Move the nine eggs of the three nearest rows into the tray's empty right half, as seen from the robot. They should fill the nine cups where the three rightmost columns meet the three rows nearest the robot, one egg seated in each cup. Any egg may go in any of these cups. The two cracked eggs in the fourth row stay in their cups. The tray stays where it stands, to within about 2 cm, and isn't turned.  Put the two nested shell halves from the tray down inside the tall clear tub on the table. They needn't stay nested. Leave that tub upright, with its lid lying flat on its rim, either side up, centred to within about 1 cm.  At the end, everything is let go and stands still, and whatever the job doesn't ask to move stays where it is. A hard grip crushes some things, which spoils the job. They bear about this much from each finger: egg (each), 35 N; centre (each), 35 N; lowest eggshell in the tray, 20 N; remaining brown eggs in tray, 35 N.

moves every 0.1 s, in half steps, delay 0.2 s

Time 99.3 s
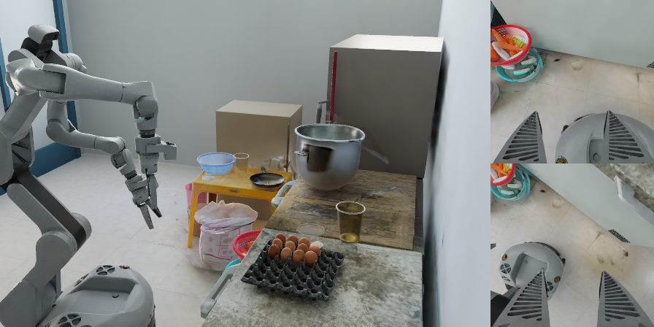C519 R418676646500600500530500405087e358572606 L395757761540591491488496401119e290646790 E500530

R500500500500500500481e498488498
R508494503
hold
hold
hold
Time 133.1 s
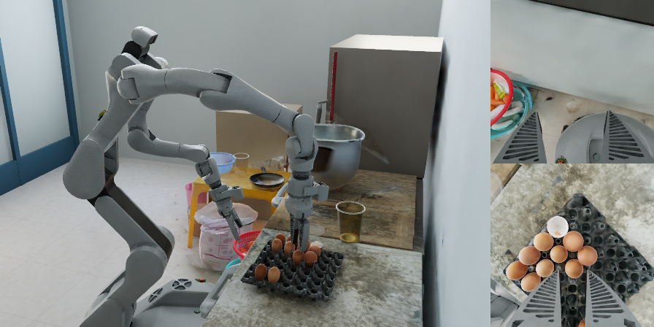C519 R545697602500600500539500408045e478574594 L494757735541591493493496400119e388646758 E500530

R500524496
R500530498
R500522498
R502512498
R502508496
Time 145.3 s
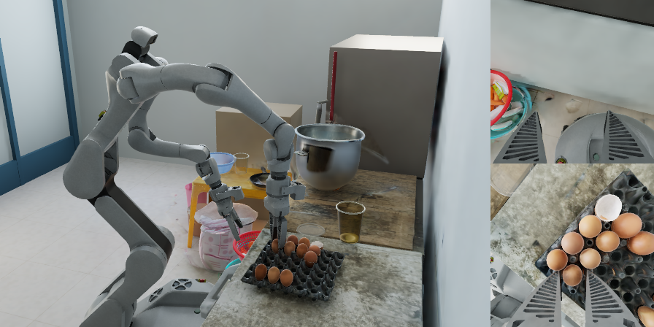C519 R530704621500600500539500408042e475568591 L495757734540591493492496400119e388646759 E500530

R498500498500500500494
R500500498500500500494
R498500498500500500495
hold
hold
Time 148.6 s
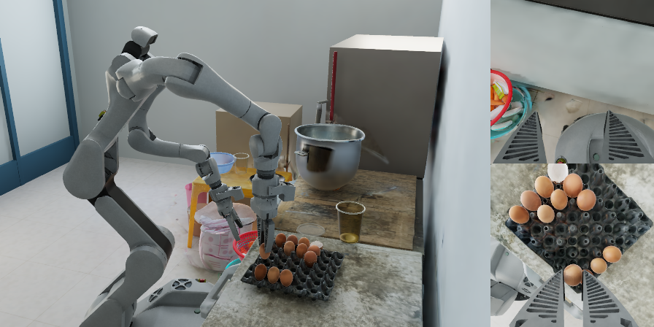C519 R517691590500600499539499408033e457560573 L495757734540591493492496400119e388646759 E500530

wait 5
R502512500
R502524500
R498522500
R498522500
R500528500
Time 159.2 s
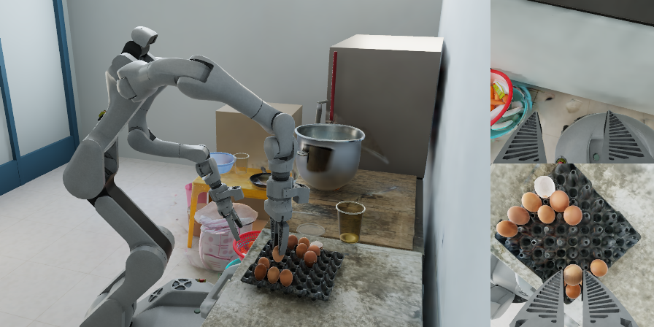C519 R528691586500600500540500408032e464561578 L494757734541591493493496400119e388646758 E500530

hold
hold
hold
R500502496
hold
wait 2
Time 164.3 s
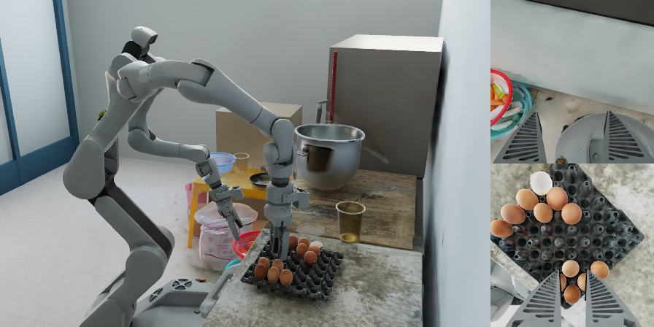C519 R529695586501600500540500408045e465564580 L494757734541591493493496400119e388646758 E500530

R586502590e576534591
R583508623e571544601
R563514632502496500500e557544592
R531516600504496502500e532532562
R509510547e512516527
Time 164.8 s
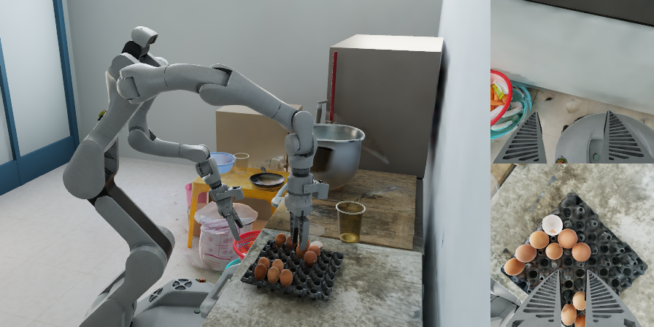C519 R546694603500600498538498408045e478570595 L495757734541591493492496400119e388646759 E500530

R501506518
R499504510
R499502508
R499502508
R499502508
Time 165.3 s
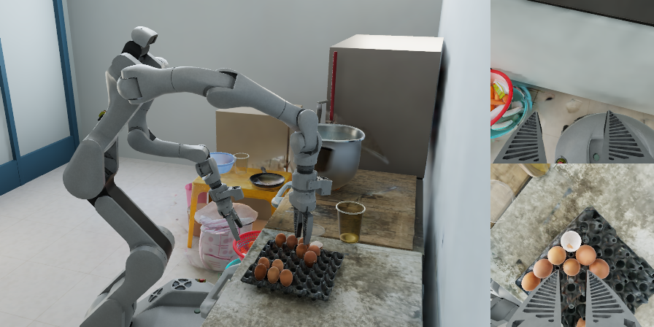C519 R549695612500600499540500408045e482573603 L494757735541591493493496400119e388646758 E500530

R498502504
R498502504
hold
hold
hold
hold
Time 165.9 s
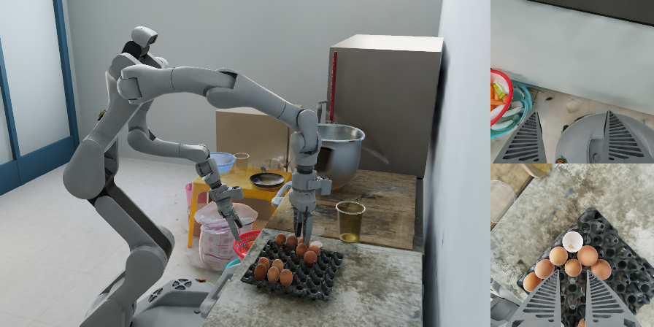C519 R549696613500600500540500408045e482574603 L494757735541591493493496400119e388646758 E500530

R500512500
R502524498
R504530498
R504520498
R504520498
R506526496
R504520496
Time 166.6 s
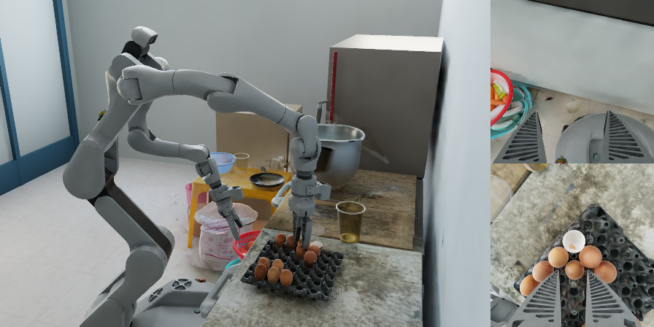C519 R549701613499600500539501408045e483577604 L494757735541591493493496400119e388646758 E500530

R502510496
R504506496
R506504494500500498495
R506502494500500498495
R504502494500500498494
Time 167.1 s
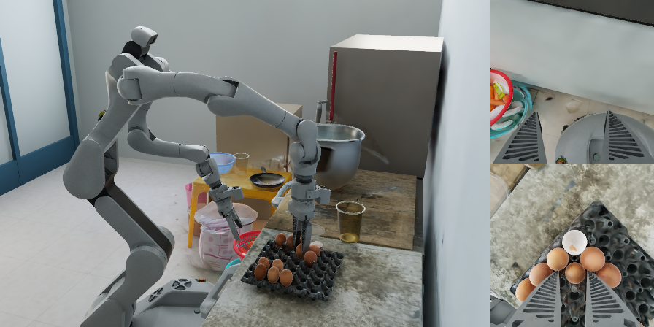C519 R549704613499600500540501408045e483580605 L494757735541591493493496400119e388646758 E500530

R504500496500498498494
R504498498500500498494
R504498498500500500494
R504496500500500500495
R500500496498500500495
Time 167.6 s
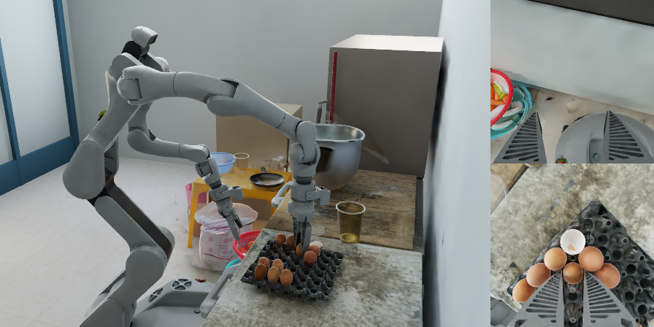C519 R549704613500600500540501408034e482580604 L494757735541591493493496400119e388646758 E500530

R498502496
R500500498500500500507
hold
hold
hold
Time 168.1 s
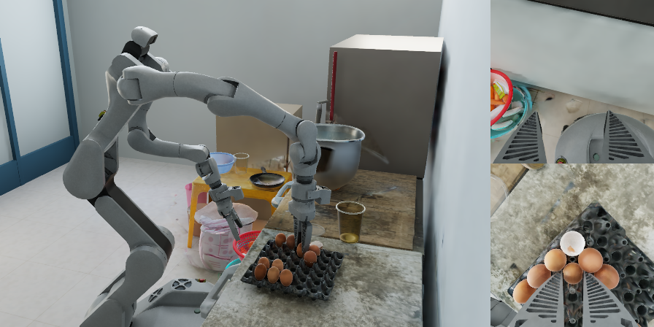C519 R549704613500600500540500408033e483580605 L494757735541591493493496400119e388646758 E500530

R500488498
R502476498
R502436498
R502404500
R506430500
R506472500
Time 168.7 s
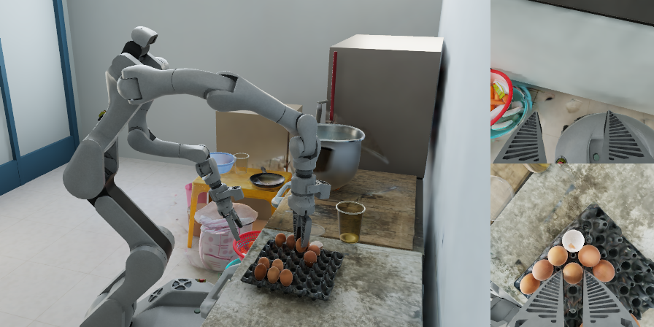C519 R548697613499600500540500408033e482575603 L494757735541591493493496400119e388646758 E500530

R500494502
R502496502
R502498502
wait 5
R493498456e488492477
R467498362498502498500e457478423
R433504300e427472384
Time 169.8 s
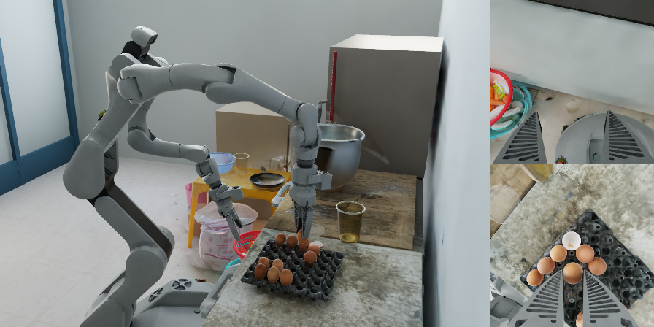C519 R549690611500600500540500408033e481569600 L494757735541591493493496400119e388646758 E500530

R426506348502502500500e428480404
R462502440e463492454
R493500488
hold
hold
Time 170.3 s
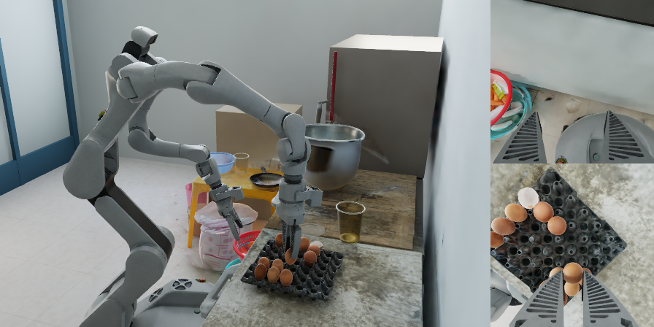C519 R537691581500600500539500408033e469565583 L495757734540591493492496400119e388646759 E500530

hold
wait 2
R502512500
R504524504
R500524506
R501524508
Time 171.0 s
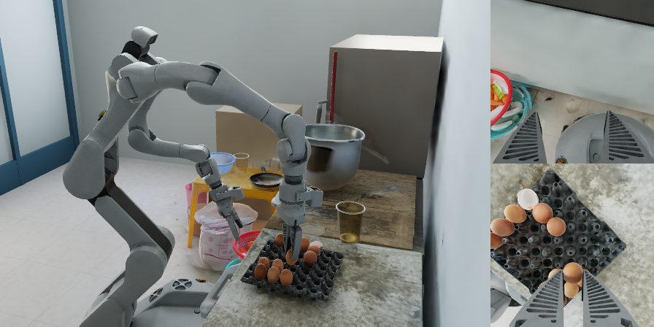C519 R537692580500600500539500408033e469566583 L495757734540591493492496400119e388646759 E500530

R503528508
R503522508
R500524506
R502528506
R501522508
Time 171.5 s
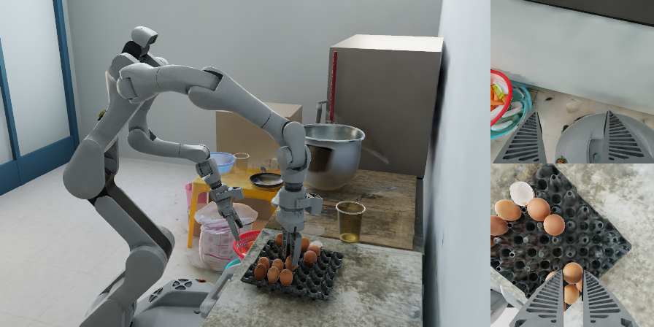C519 R537698580500600499539499408033e470570584 L495757734540591493492496400119e388646759 E500530

R501518508
R503520508
R502516506
R502512506
R503510508
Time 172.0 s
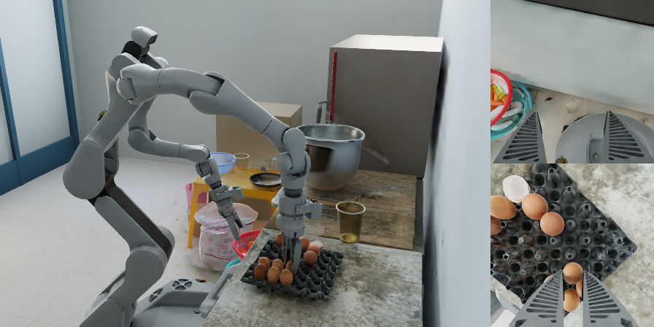C519 R537702580500600499539499408033e471573585 L495757734540591493492496400119e388646759 E500530

R501508508
R501506508
R503504508502500500514
R503504508502500500514
R500504506502500500509
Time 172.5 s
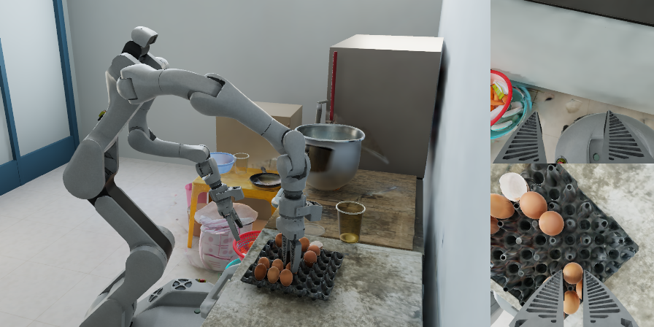C519 R537703580500600499539499408036e471574585 L495757734540591493492496400119e388646759 E500530

R500502506
R500502504
hold
hold
hold
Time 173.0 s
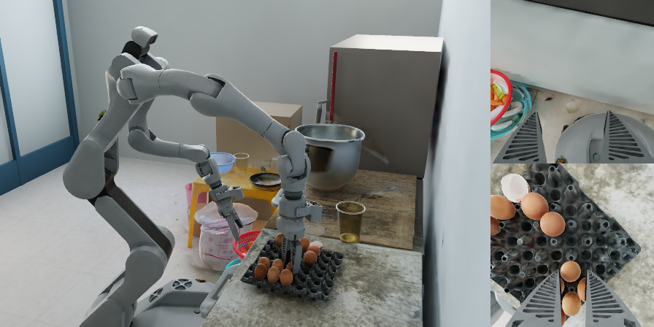C519 R537704581500600500539500408046e471574585 L495757734540591493492496400119e388646759 E500530

hold
R500490500
R500480500
R500456498
R500440494
R499460490
R497484490
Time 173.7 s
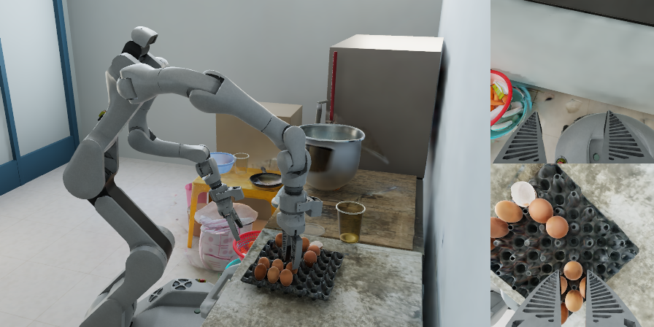C519 R538700583500600501540501408046e471572585 L495757734540591493492496400119e388646759 E500530

R493496492
R493498490
R493498490
R495498490
R498498494
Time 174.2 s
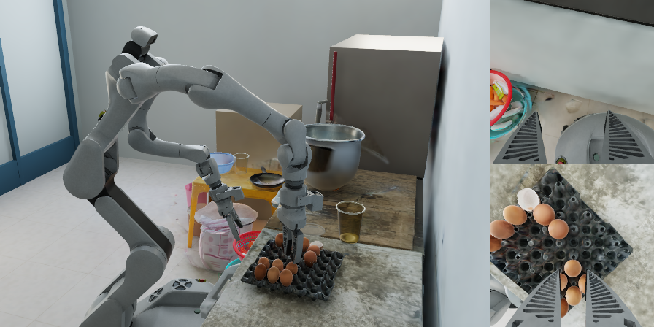C519 R538695582500600501540501408046e470568584 L495757734540591493492496400119e388646759 E500530

R498500496
hold
hold
hold
hold
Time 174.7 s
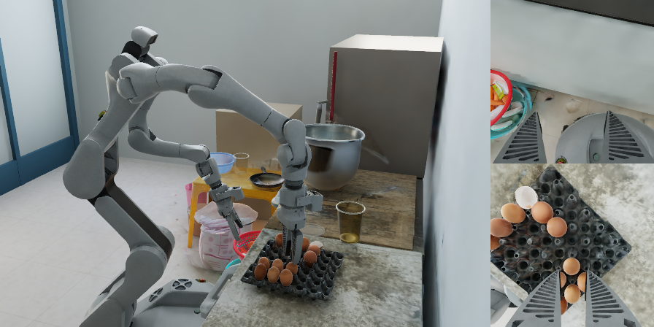C519 R538695582500600500539500408046e471568584 L495757734540591493492496400119e388646759 E500530

R503500512e502498504
R513502547500500498500e509496511
R521504595502498496500e517490521
R519504633506496494500e522486529
R508502650504496496500e524482534
R497498657e527484540
R478496646500498502500e527484540
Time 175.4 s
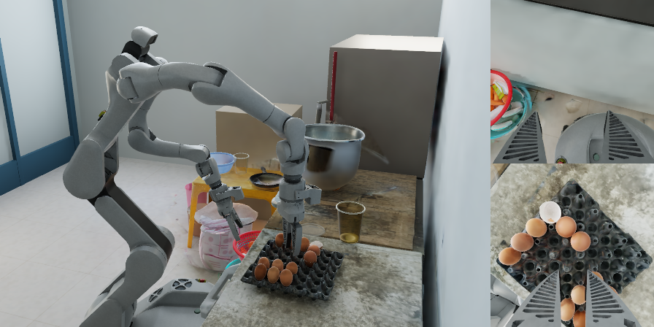C519 R540697600502600501539500408046e473566588 L495757734540591493492496400119e388646759 E500530

R466496621498498504500e523486537
R466494593498496504500e516488531
R476494560e509492519
R494496528e505496510
R503498514
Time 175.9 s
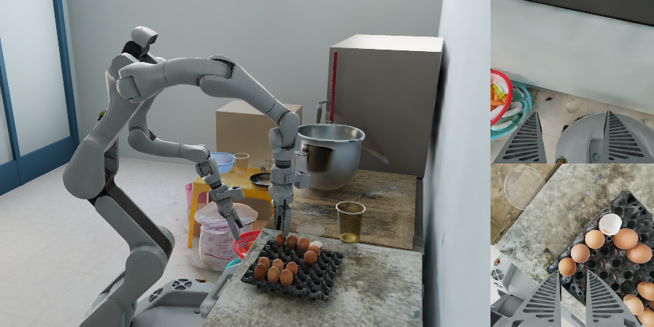C519 R532696628500600500540500408046e479563596 L495757734540591493492496400119e388646758 E500530

R505498510
R505498510
R505498508
R505500508
R504500506
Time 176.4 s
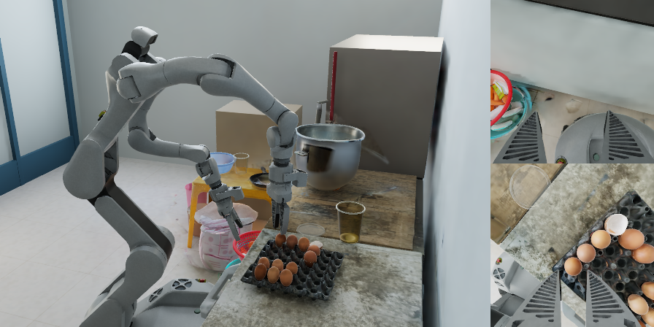C519 R532696630500600500540500408046e479562597 L495757734540591493492496400119e388646758 E500530

R502500504
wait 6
R502512500
R502524498
R500532496
R498522494
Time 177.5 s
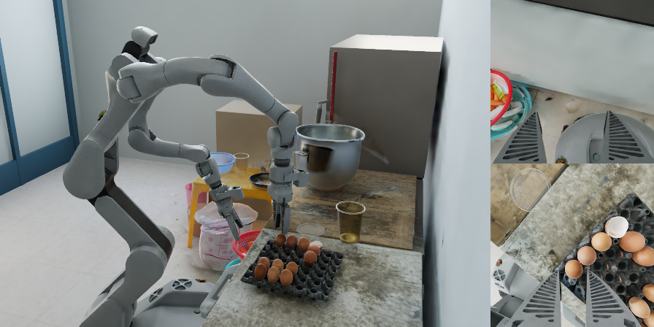C519 R533697631501600501540500408046e479563597 L495757734540591493492496400119e388646758 E500530

R498524496
R498528496
R496522496
R496514496
R498510494
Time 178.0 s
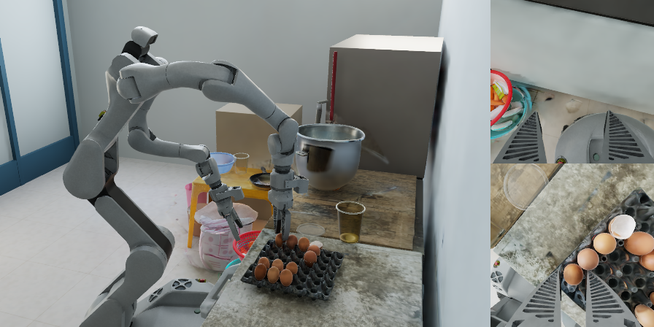C519 R533703631501600501540501408046e480567598 L495757734540591493492496400119e388646758 E500530

R498508494498500502495
R498504496498500500495
R496504496498500500494
R494502496500500502494
R498502494500500502494
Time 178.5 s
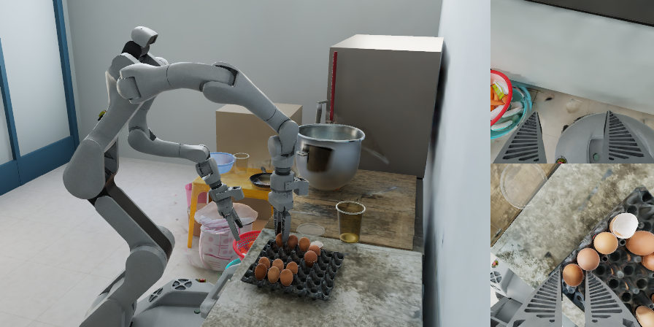C519 R533704631500600500540500408040e480568599 L495757734540591493492496400119e388646758 E500530

R496502494498500500494
R496502496498500500494
R496502498500500502495
R496502498500500502495
R496502498500500500507
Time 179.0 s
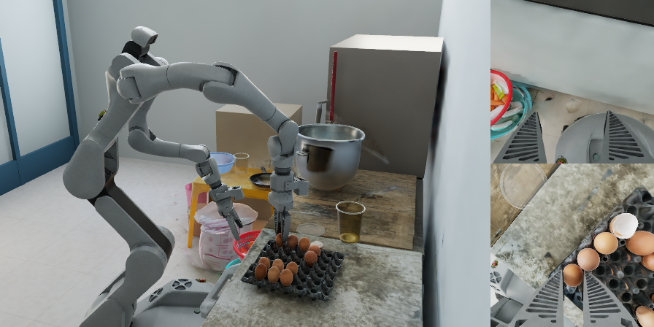C519 R533704631501600500540500408034e480568599 L495757734541591493492496400119e388646758 E500530

R496502498
R496500498
R496500498
R496488498
R498478498
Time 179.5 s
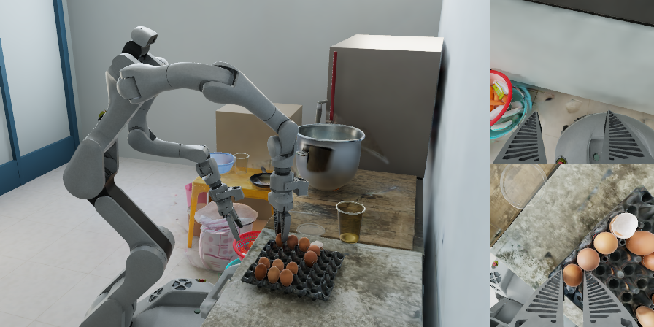C519 R533704631501600500540500408034e480567598 L495757734541591493492496400119e388646758 E500530

R500438498
R504402498
R508428497
R510470499
R504492504
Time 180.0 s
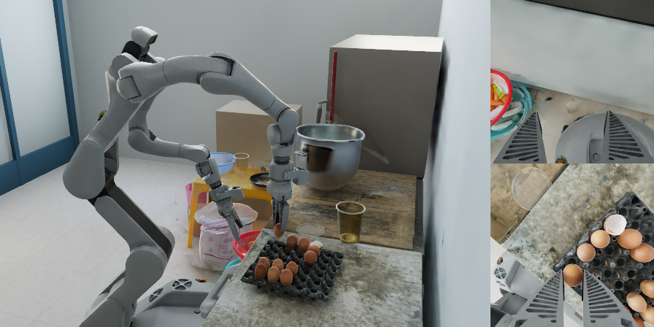C519 R532693630500600500540500408034e479561597 L495757734540591493492496400119e388646758 E500530

R502494504
R504494502
R504494502
R504496504
R502498504
hold
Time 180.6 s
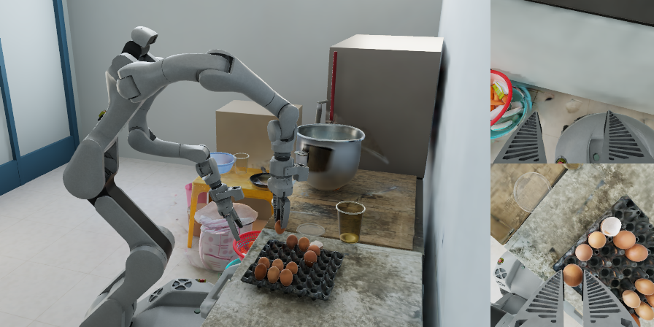C519 R533691630500600500540500408034e478559596 L495757734540591493492496400119e388646758 E500530

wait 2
R498500478e495498490
R489498423498500500500e475492462
R470502362e449490429
R450504349e430490413
R442506378e429494421
